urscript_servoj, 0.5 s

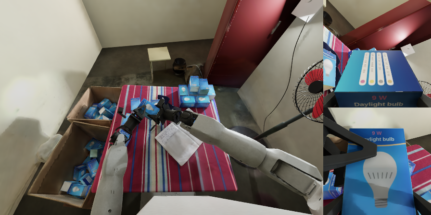R joints -29 -34 63 99 -38 -13 9, 529 117 222, 41 85 -32, 90 -44 -1, 66. L joints -16 6 3 -107 67 28 12, 541 171 228, 87 -48 -3, -19 -40 90, 67. Torso joints -161. Base. Head 0 57. Camera 160 62 830, 55 0 -84, 0 -100 0
servoj([-0.5076, -0.5856, 1.0959, 1.7337, -0.6656, -0.2352, 0.1524]) # right
rq_move(69) # right
servoj([-0.2784, 0.1111, 0.0531, -1.8622, 1.1726, 0.4883, 0.2165]) # left
rq_move(64) # left
set_torso([-0.161])
set_base([0.000, 0.000, 0.0000])
set_head([0.0000, 0.9956])

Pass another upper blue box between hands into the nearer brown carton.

servoj([-0.5110, -0.5856, 1.0959, 1.7330, -0.6656, -0.2352, 0.1595]) # right
rq_move(3) # right
servoj([-0.2784, 0.1111, 0.0531, -1.8647, 1.1726, 0.4883, 0.2183]) # left
rq_move(73) # left
set_base([0.000, 0.000, -0.0007])
set_head([0.0000, 0.9969])
